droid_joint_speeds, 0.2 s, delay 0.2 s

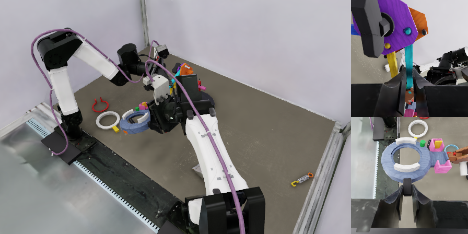R joints 47 57 54 -38 -36 -22, 116 -49 227, -4 85 -53, 99 -1 -10, 16. L joints -19 95 41 62 56 -73, 305 32 230, 25 -97 6, -37 -4 93, 11. Camera -230 -399 776, 54 42 -73, 60 -80 -1

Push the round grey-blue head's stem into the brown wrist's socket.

[-0.12, -0.25, -0.49, 0.65, -0.20, 0.30, 1.00, 0.00, 0.00, 0.00, 0.00, 0.00, 0.00, 1.00]
